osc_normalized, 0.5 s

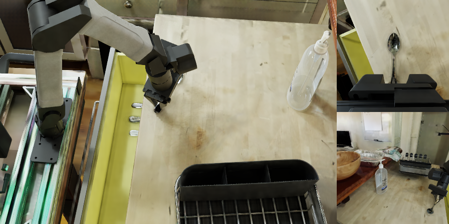R 271 117 16, 7 30 -95, 93 -36 -4, 16. Camera 357 -538 1001, -5 54 -84, 100 9 0

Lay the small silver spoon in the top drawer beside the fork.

[-0.431, 0.277, 0.065, -0.026, -0.043, 0.346, 1.00]
